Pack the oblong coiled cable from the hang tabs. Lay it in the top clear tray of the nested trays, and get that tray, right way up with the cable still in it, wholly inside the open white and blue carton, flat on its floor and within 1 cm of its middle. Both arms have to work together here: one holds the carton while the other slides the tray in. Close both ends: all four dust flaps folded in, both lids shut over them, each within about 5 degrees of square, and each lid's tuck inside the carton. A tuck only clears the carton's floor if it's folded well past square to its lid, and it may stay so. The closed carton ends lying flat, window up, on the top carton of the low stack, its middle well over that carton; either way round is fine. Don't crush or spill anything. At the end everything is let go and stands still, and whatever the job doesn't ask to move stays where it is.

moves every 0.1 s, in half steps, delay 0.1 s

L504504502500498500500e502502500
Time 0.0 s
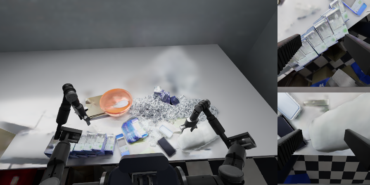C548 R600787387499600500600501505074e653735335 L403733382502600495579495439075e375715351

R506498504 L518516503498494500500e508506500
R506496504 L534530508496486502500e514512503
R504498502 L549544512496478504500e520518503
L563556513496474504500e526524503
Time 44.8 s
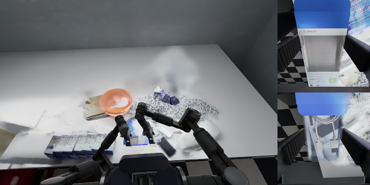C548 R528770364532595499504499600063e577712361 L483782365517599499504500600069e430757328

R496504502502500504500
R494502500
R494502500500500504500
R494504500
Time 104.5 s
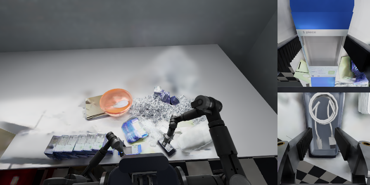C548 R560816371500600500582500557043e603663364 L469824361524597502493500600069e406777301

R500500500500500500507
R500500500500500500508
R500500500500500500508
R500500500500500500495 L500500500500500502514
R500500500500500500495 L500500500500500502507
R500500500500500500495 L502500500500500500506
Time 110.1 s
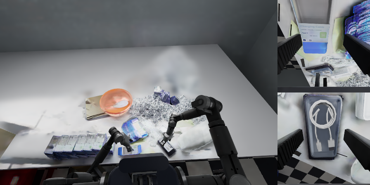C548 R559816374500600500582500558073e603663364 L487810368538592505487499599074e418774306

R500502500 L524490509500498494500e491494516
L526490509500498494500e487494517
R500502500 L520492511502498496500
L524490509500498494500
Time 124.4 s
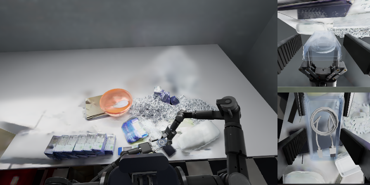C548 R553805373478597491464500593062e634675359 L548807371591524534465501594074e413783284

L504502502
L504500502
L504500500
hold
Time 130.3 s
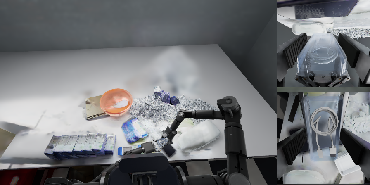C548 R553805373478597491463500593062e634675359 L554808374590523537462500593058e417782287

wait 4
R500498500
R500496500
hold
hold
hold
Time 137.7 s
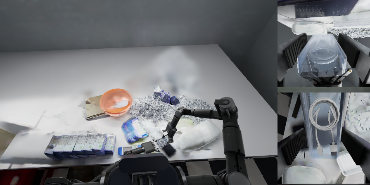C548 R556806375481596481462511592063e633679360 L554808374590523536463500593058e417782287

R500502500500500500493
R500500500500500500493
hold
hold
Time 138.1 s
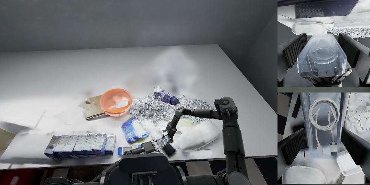C548 R556806375481596481462511592063e632680360 L554808374590523536463500593058e417782287

hold
R500500500500500500480
hold
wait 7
R500500500500500500514
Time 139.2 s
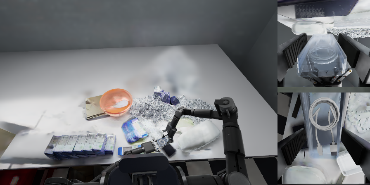C548 R556806375481596481462511592063e632680360 L554808374590523536463500593058e417782287

R500500500500500500513
R500500500500500500511
R500500500500500500505
hold
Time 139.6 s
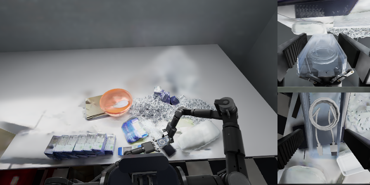C548 R556806375481596481462511592073e633679360 L554808374590523536463500593058e417782287

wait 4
R494494498504500502500
R486488495508502502500
R484490493506502502500
R488494495504500502500
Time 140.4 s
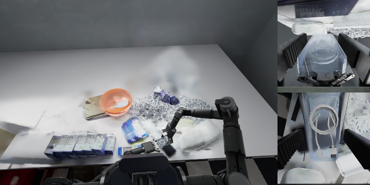C548 R553805374480597485463507593073e633678360 L554808374590523536463500593058e417782287

R488496495
R490496496504500500500
R490498498
R492498496504500500500
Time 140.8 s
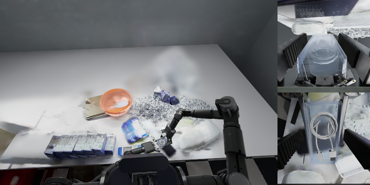C548 R551804373479597487463504593073e632676360 L554808374590523536463500593058e417782287

R492498496
R492496496
R494498500502500502500
R496498500
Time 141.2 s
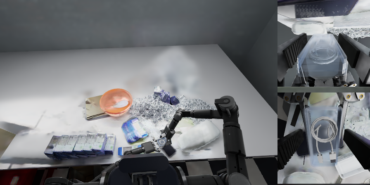C548 R549804372478597489463502593073e631675360 L554808374590523536463500593058e417782287

R496498498
R496498498
R496500498
R494500498
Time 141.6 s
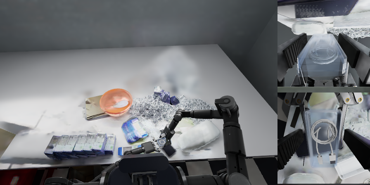C548 R549804372478597489464502593073e631675360 L554808374590523536463500593058e417782287

R494498498
R496498498
R496498500502500500500
R494498500
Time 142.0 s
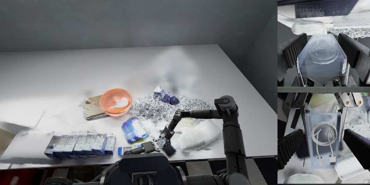C548 R548803372478597490464502593073e630675360 L554808374590523536463500593058e417782287

R496500498
R496500498
R496498498
R496498498
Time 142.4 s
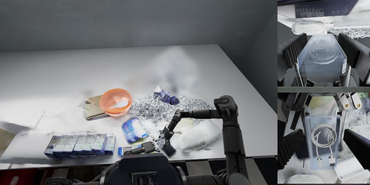C548 R547803371478597490464501593073e630674361 L554808374590523536463500593058e417782287

hold
hold
hold
hold
R500500502502502500491 L500500500500500500490
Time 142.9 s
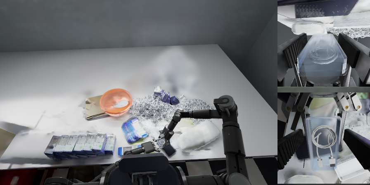C548 R547803371478597490464501593073e630674361 L554808374590523536463500593058e417782287

R500500500502502500491
R500500500500500500482
R500500500500500500484
R500500500500500500487
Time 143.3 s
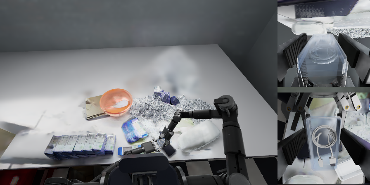C548 R547803371478597491464501593062e630674361 L554808374590523536463500593058e417782287

R500500500500500500491
R500500500500500502491
R500500500500500500491
hold
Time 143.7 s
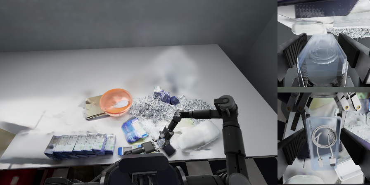C548 R547803371478597491464501593062e630674361 L554808374590523536463500593058e417782287

hold
hold
hold
R500500500504500502490
R502498502506502502490
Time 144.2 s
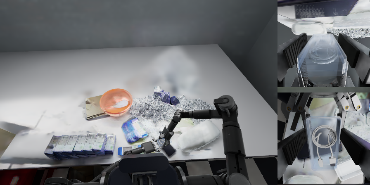C548 R547803371477597492464499593062e630673360 L553808374590524537463498593058e417782287

R504498500506502502490
R500498500506502502490
R500498502506502502490
R500498502506502502490
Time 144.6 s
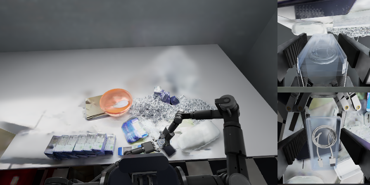C548 R547803371476597496465496594062e631672360 L554808374590523537463497593058e417782287

hold
hold
hold
hold
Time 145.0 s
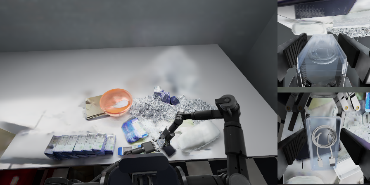C548 R547803371475597497465494593061e631671360 L554808374590523537463498593057e417782287

R498500500498500500490
hold
R498502500496500500490
R500502498494500498490
hold
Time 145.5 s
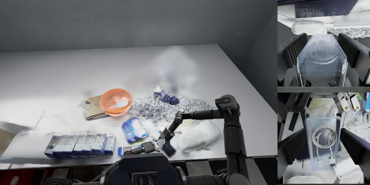C548 R547803371476597495464496593061e631671360 L554808374590523536462501593057e417782287

hold
hold
hold
R500500500498500500505 L500500500502500502519
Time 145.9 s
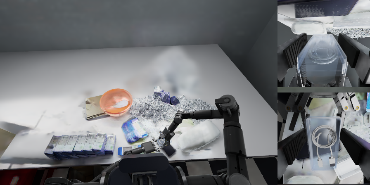C548 R547803371476597495464497593061e631672360 L554808374590523537462501593057e417782287

L500500500500500502518
L500500500498500498515
hold
hold
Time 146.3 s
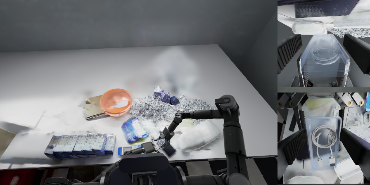C548 R547803371476597494465497594061e631672360 L554808373590523536463500593074e417782287

hold
hold
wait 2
L490498496
L478496491
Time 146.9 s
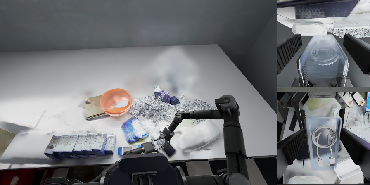C548 R547803371476597494465497594061e631672360 L553807374590523536463499593074e416782286

L480498493
R502500500 L480498493
R506500502 L476496491
R508502502 L472496491
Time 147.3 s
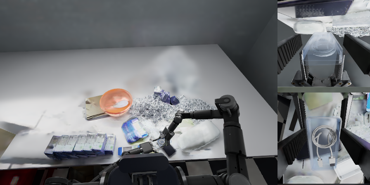C548 R547803371476597494464497593061e631672360 L549806372590523536463500593074e413783284

R508502502 L473496489
R504500502 L482498493
R504500502 L482498493
R508502502 L476494491
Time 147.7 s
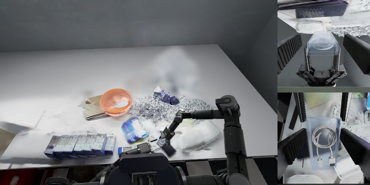C548 R548803372476597494465497593061e632673360 L544805370590523536463500593074e408783282

R510502504498500500500 L473496489
R508502502 L474496491
R506500502 L478496493
R504500502 L482496493
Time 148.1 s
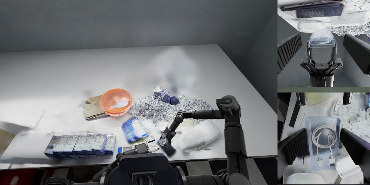C548 R550803372477597493465498593061e633673359 L539804369590523536463500593074e405784279

R506500502 L484498493
R506502502498498498500 L484498493
R506502502 L484498493
R504500504 L486498495
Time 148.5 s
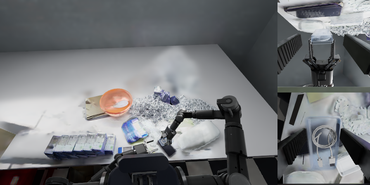C548 R551804373478597492464499593061e634674359 L536803367590523536463500593074e402784278

R504500502 L488498495
R504500500 L488498495
R504500500 L488498495
R504500502 L490498496
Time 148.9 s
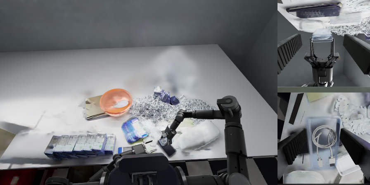C548 R552804373477597492464499593061e634674359 L534802366590523536463500593074e400784277

R504502502 L492498496
L494500498
L494500498
R502500502 L494500498e502502490
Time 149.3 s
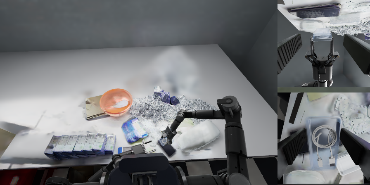C548 R552804373477597492464500593062e634674359 L532802366590523537463499593074e398784276

R502500502 L494500498e502502490
R504500500 L494498498
L496498498
L496500498
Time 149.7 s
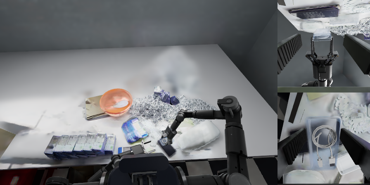C548 R553804374477597492464499593062e634674359 L531802365590523537463499593074e398784274

R502500502 L496500500
L494498500
R504500502 L494498498
R504500500498500500500 L494500498
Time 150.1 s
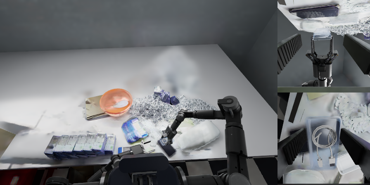C548 R553804374477597492464499593062e635674359 L530802365590523537463499593074e397784274

R502500500 L496500498
R502502502 L496500498
L496500498
L496500498
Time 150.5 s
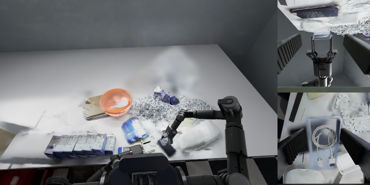C548 R554804374478597491464500593062e635674359 L530802365590523537463499593074e397784274

hold
hold
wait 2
R500500500490538496500
R500500500480578493500
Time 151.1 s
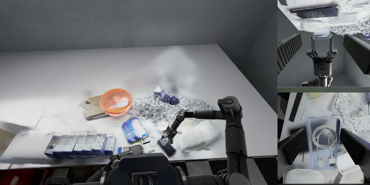C548 R554804373477597490477504597062e634674359 L529801365590523537463499593074e396784274

R502500502480584491500
R502500502480584491500
R500500500480584491500e498496500
R502500500480584491500e500498500
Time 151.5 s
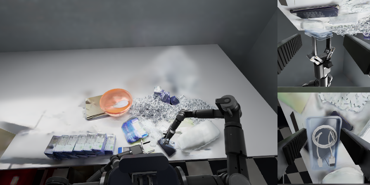C548 R554804374478597490543519588062e632671359 L529802365590523537463499593074e396784274

R498498500482584493500
R502500500480584491500
R500500500480584491500
R500500502480584491500
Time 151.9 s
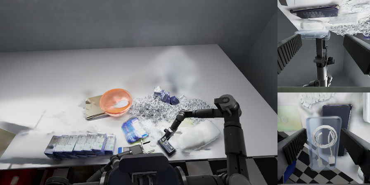C548 R553804373478597490589524537062e630669359 L529801365590523537463499593074e396784273

R502500500480584493500e494492500
R502500502482584493500e496492500
R502500500480584491500
R502500500480584491500
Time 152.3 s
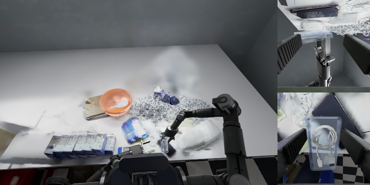C548 R554804373477597490593519470062e627665360 L529802365590523537463499593074e396784273

R500500502480584491500
R502500500480584491500
R502500500480584491500e486488501
R502500500480584491500e488490499
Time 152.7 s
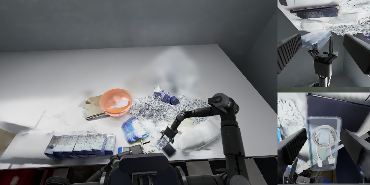C548 R554804374478597490554504416062e623661360 L529802365590523537463499593074e396784273

R498500500490546498500
R502500500
hold
hold
